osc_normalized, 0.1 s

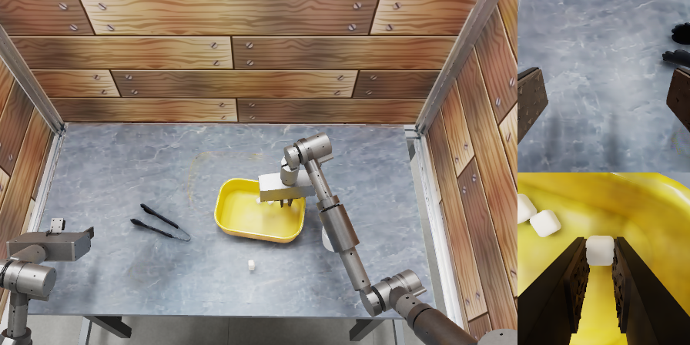R 512 -103 43, 10 0 -100, 13 -99 1, 14. L 373 437 146, 59 -1 -81, 0 -100 1, 78. Camera -34 -44 1188, 49 1 -87, 1 -100 -1

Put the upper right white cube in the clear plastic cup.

[-0.039, -0.036, 0.132, 0.000, 0.000, 0.000, 0.75, 0.000, 0.000, 0.000, 0.000, 0.000, 0.000, -1.00]
